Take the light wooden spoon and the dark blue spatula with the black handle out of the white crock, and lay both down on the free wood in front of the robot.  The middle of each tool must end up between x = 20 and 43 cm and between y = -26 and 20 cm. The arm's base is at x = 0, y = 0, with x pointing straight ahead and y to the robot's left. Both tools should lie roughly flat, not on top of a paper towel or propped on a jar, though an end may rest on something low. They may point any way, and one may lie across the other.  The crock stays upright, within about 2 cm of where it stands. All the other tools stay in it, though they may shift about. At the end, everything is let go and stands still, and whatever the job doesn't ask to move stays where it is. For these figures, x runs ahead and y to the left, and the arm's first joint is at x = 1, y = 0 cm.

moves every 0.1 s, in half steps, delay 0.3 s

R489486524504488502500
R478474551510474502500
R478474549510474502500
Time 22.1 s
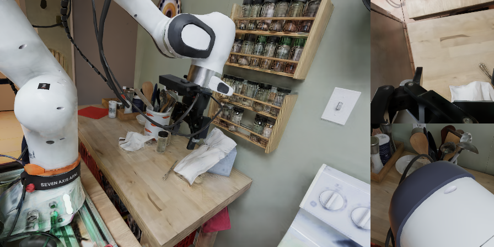C521 R505567370486598488446502584088e405464345

R470462559512470504500
R463454566514466505500
R457448574516460507500
R457444580518458507500
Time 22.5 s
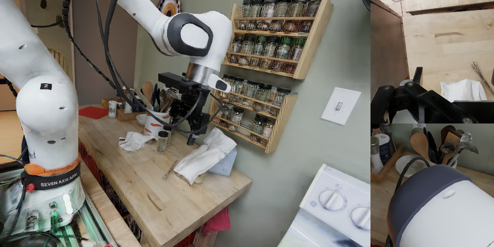C521 R504566376487599489438500578088e405464344

R457442582518456507500
R457444582518456507500
R466456557512466506500
R466456559512466506500
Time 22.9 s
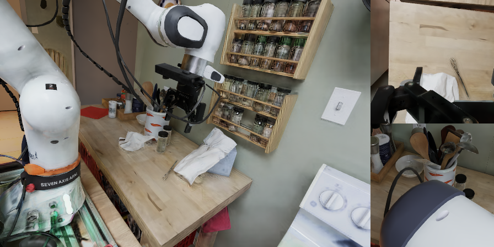C521 R499560387486599494424494565088e404465341

R465456563514464507500
R470460555512470506500
R468458561512466506500
R465456567514462507500
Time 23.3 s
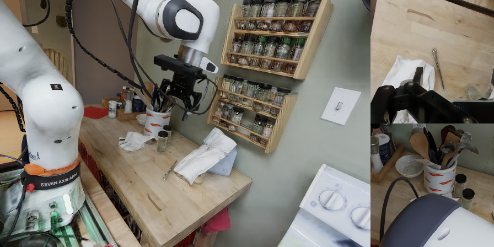C521 R495555397486599498414489550088e404466338

R468460559512466508500
R469458565512464508500
R467458571514462507500
R472462561512466508500
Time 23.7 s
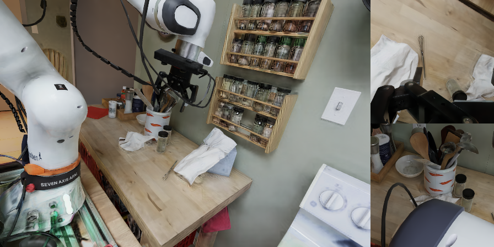C521 R491551407484599501407485534088e405466337

R471464567512464508460
R471464573512460508460
R475468565510466508460
R475466571510464508460
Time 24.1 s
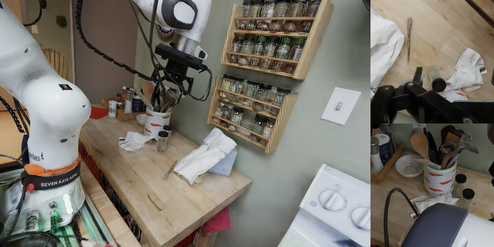C521 R487547416483598505403482517087e408465336

R473466577510460510468
R477470567508464508477
R477470573510462508486
R475470579512460508495
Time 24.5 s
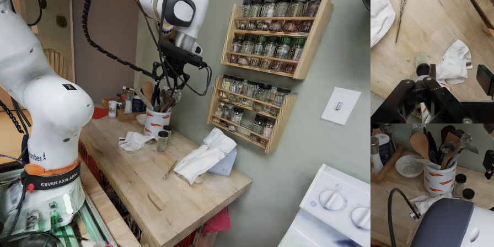C521 R483543427480598508402480498052e411465337

R479472569510466508500
R479472575510464508500
R477472581512460508500
R481474571510464508500
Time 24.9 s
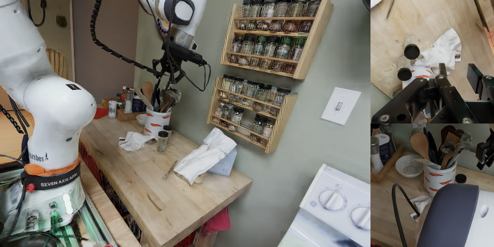C521 R479540437477597510404479479033e416463341

R479476577510462508500
R479476581510460510500
R481478573510466508500
R481480579510464508500
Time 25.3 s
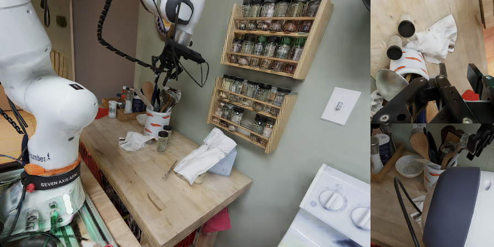C521 R475538448474596511410480462033e420462346

R481482585512460508500
R483482575510464508500
R485484581510462508500
R483486587510460508500
